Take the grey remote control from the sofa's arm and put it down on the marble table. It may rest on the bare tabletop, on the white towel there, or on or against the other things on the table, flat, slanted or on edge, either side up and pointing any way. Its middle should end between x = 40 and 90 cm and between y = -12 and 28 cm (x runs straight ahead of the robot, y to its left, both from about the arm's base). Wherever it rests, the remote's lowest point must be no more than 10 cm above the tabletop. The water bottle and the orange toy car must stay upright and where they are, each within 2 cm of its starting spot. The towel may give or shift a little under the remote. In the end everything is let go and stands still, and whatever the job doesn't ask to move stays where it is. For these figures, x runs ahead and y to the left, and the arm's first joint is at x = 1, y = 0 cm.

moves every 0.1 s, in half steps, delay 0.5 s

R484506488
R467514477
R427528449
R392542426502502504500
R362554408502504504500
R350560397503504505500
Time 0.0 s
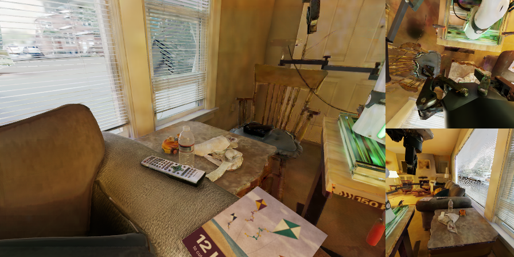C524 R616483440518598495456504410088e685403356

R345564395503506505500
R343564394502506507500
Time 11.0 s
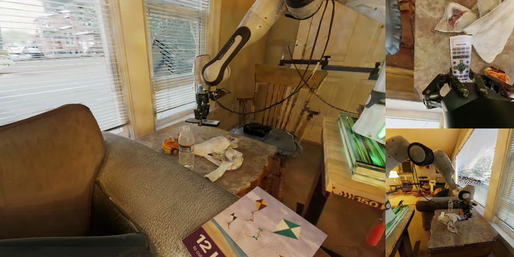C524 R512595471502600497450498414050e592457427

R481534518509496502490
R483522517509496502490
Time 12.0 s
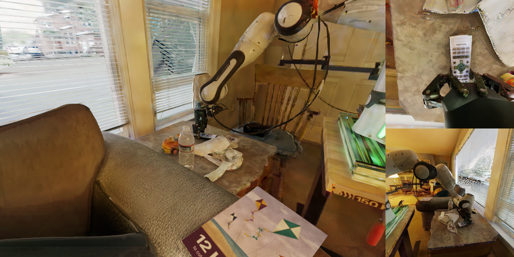C524 R510611472501600497450498414050e590473428

R502506501
R503506500
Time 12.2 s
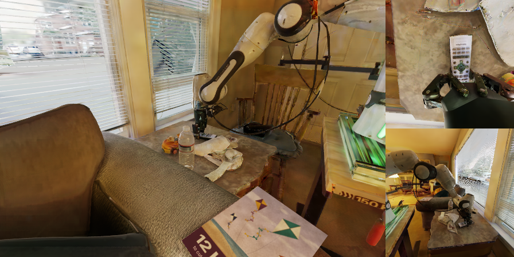C524 R509612473501600499451499413050e590474427

R503506500
R503506500
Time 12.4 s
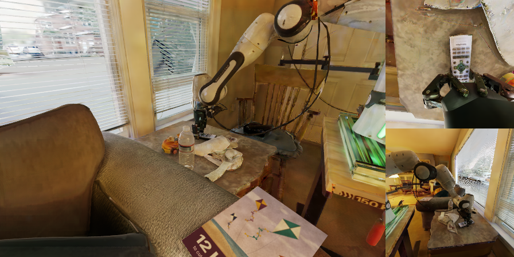C524 R509612473500600500451500413050e589474427

R503506500
R503506500
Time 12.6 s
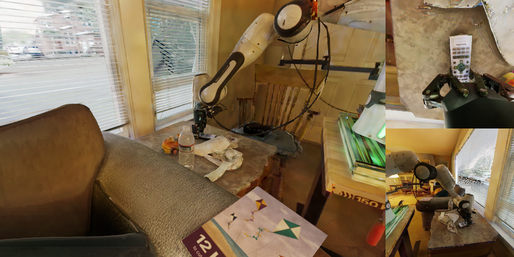C524 R509612473500600500451500413050e589474427

R503506500
R503506500
R503504500500500500538
R503504500500500500538
R503504500500500500538
R503500500498500499530
R503480500500500497520
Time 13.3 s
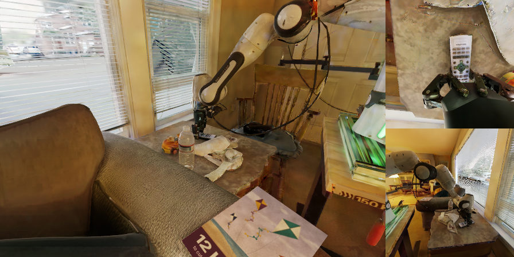C524 R509612473500600500451500413050e589474427

R499458502498500499510
R499420502
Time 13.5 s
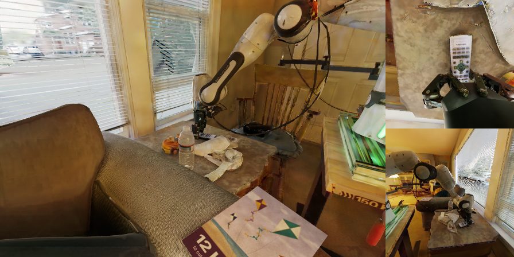C524 R509612473500600500451500413058e589474427

R501386498
R508358494
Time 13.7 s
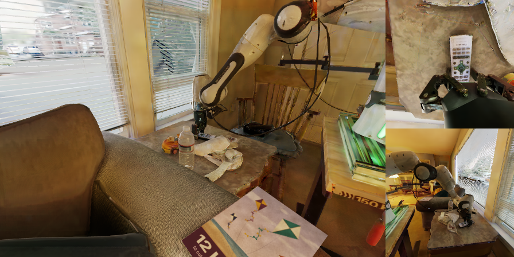C524 R509613473500600500451500413077e589475427

R519342485497500495500
R528354477494500492500
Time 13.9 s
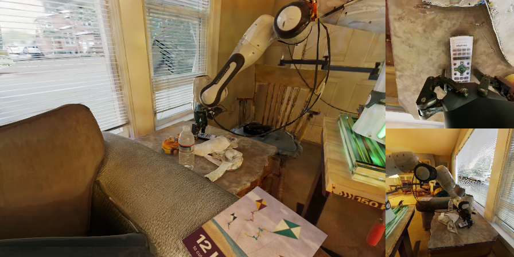C524 R509613473499600500451500413088e589474427

R534374471494502492500
R535414469491502492500
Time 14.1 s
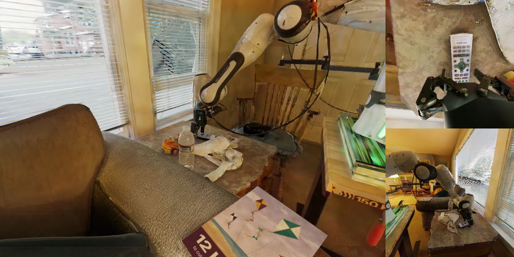C524 R507609475498600501451500413088e589472427

R533448468492502493500
R531470468491502495500
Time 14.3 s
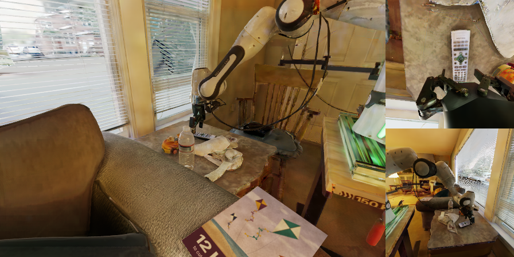C524 R505599477497600503451501413088e590465427

R526480470491504495500
R522480474491504495500
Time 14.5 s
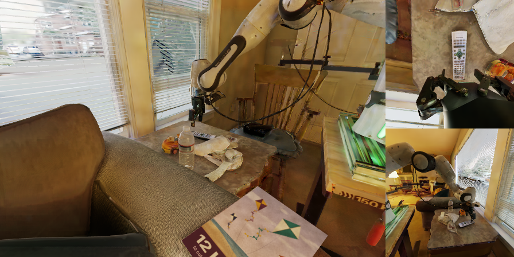C524 R505590477497600504452502412088e591459426

R518478476493504496500
R516476479493504496500
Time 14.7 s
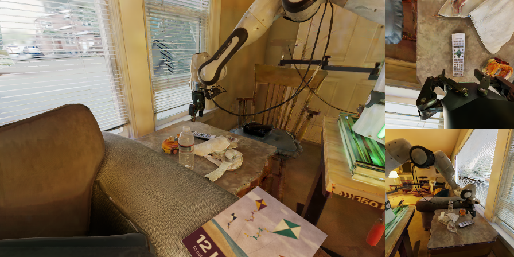C524 R506586477498600504452502412088e592455425

R512480484494502498500
R508488488
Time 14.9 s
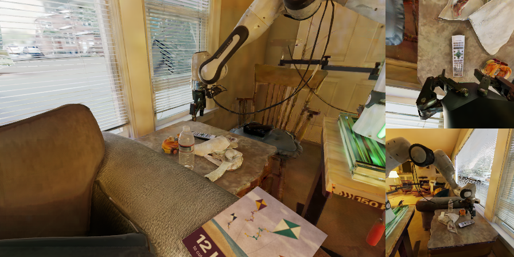C524 R507586476499600503452502412088e592454425

R504496495
R501504498
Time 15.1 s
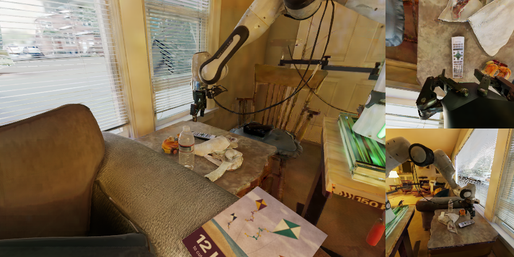C524 R508586475499600502452501412088e592453425

R499508502
R497506503
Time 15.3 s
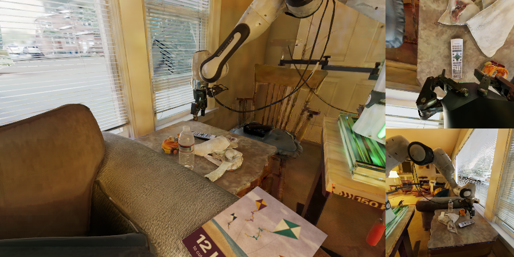C524 R509584474500600500452500413088e593451426

R495504503
R493504505
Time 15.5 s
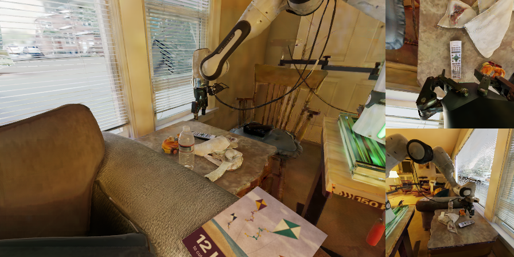C524 R509583473501600500451500413088e594450425

R493504505
R493504505
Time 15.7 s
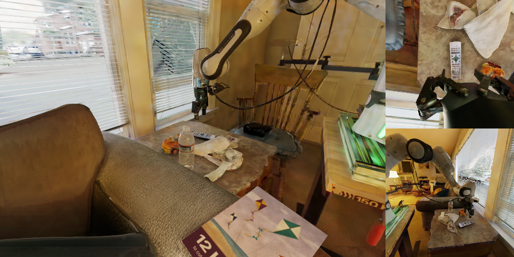C524 R510583473501600499451500413088e594450425

R493504505
R493504505
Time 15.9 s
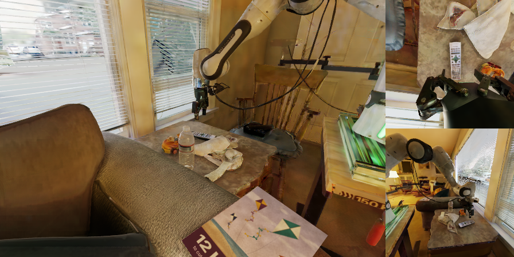C524 R510583473501600499451500413088e594450425

R493504505
R495504503
R495504503
R496504502
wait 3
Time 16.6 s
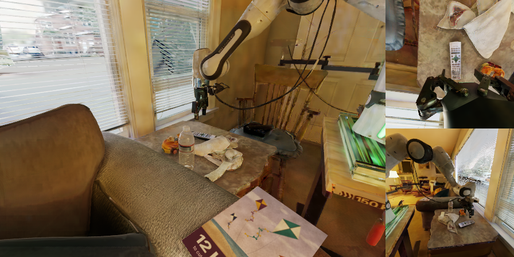C524 R509583473501600499451500413088e594450425

hold
hold
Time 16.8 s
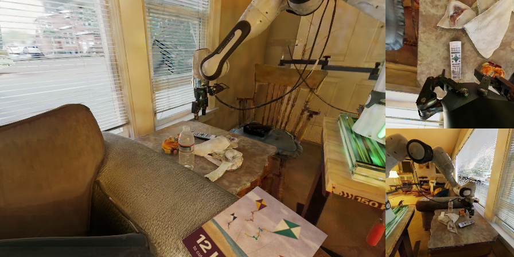C524 R509583473500600499451500413088e593450426

hold
hold
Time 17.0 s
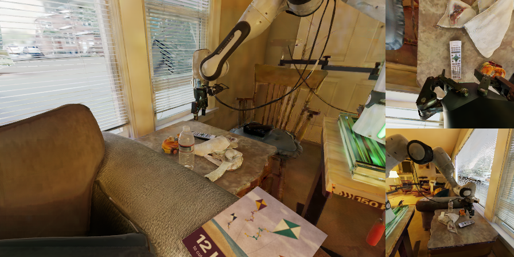C524 R509584473500600499451500413088e593451426

done
